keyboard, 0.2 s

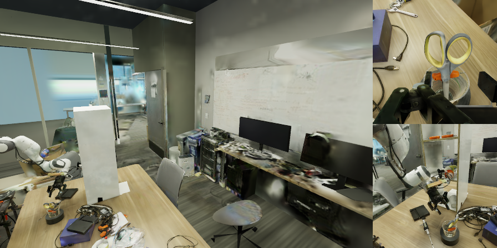R -1139 958 1306, 14 57 -81, -99 2 -16, 61. Camera 1152, 0 24 97, 100 0 0

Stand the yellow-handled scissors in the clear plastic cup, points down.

> f1 x1
